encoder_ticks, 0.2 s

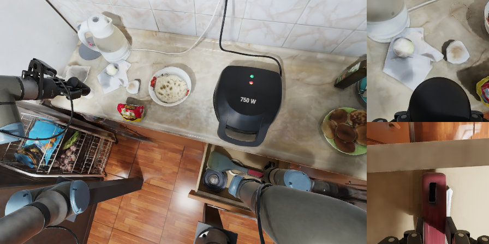R joints -101 -127 -142 -1 95 81, 334 -526 -150, 0 6 -100, -100 5 0, 29. L joints -64 -75 -133 -41 71 41, 478 325 200, 47 -17 -87, -34 -94 0, 48. Camera 294 -250 814, 22 18 -96, 25 -96 -13
893,600,434,2039,3129,2975,29,1315,1195,538,1585,2852,2515,48

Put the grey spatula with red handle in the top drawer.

892,606,432,2035,3129,2974,42,1315,1195,538,1585,2852,2515,8
